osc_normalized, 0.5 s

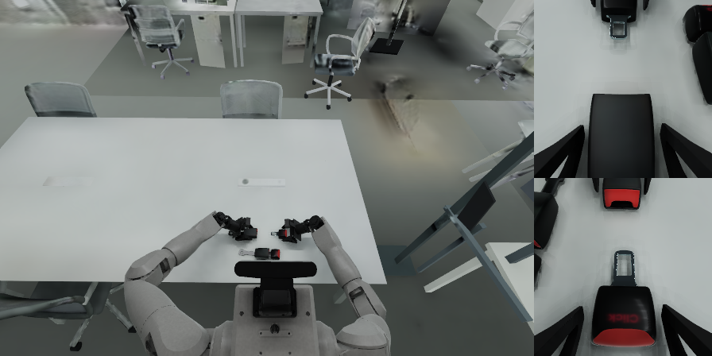R 583 -83 20, 4 76 -65, 100 -3 2, 70. L 587 99 17, -5 -76 -65, -100 6 0, 69. Camera -43 25 1311, 62 -1 -79, 0 -100 1

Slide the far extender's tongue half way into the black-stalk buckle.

[-0.005, -0.033, 0.063, -0.010, 0.014, 0.002, -0.59, -0.002, 0.028, 0.069, 0.000, 0.000, 0.001, -0.60]
